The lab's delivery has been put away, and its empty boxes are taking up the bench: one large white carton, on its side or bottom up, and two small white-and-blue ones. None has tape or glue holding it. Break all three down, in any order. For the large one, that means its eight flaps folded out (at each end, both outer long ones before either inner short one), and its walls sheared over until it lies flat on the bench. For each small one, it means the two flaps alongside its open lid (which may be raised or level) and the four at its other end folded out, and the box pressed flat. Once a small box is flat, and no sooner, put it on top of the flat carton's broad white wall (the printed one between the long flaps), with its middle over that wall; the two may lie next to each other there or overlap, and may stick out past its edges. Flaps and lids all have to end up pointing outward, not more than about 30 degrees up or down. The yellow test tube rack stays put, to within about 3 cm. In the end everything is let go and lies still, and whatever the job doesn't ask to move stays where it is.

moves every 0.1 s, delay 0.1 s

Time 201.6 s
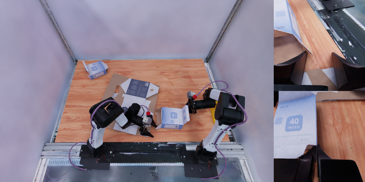C558 R566728354407537506512516598003 L524734319589519459460495409061

R500502498 L501496504
R500502497 L500497502
R500502498
R500502498
R500502498
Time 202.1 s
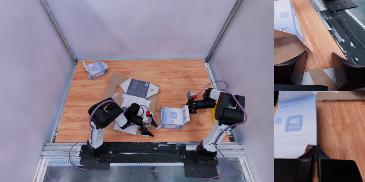C558 R566728354407537506512516598003 L524733320591519462462497408061

R500502497
R500502497
R500502497
R500501498
R500501498
R500501498
R500501498
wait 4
L488494503501500503500
L476487507502498505500
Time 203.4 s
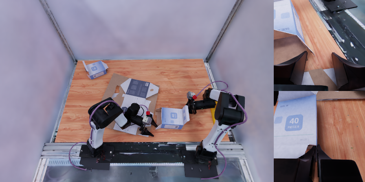C558 R566728354407537505512516598003 L524733319590519462461497408061

L478482520504498509500
L484481531504497512500
L492493526502499513500
L495498528500499515505
L493500529500498517505
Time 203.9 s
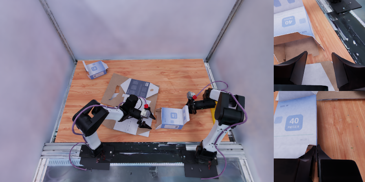C558 R566728354407537505512516598003 L520723329590526466464503407061

L493499527500497515500
R503500502500505500499 L495500521481490519500
R506500505500510500499 L492508508460483524500
R509499508500514500499 L493511502442476529500
R511498512501516499499 L495512503432472532500
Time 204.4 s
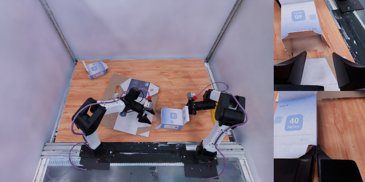C558 R567729353408537508516517597003 L520720336588535467471483406065

R511498516502517499499 L497509502427469533500
R510498518502518500499 L499506503426468532500
R511498520503518500499 L500503502425468532500
R512498522504518500499 L501501503425468531500
R510497520504513501499 L507494517447476528500
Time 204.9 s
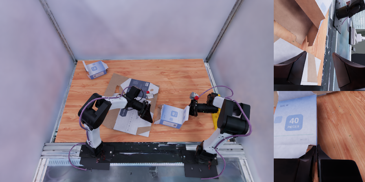C558 R570729354412539525535520592003 L519722335586538467517416448065

R508497518504508500499 L513488530469485525500
R505497516504504500499 L516484538488493520500
R503498511503502500499 L514487540498498521500
R502498509503501500499 L507497533499500523500
R502498508503501500499 L503505529499501524500
